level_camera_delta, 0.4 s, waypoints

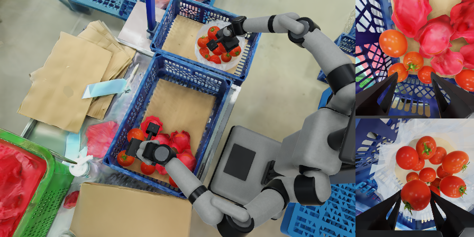R 235 1286 703, 2 100 -2, -51 3 86, 61. L -138 1116 148, -14 99 6, 92 16 -36, 75. Camera 1448, 0 97 25, 100 0 0

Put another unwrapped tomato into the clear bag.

R498506501501499501497 L499494505501503502499
